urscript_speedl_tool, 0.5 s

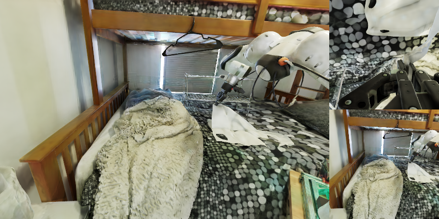R 393 312 1007, -41 91 -1, -12 -6 -99, 9. Camera 480, 1 35 94, 100 -4 0

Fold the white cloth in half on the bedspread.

speedl(in_tool([0.010, -0.017, 0.022, 0.08, -0.01, -0.03]), a=5)
rq_move(255)
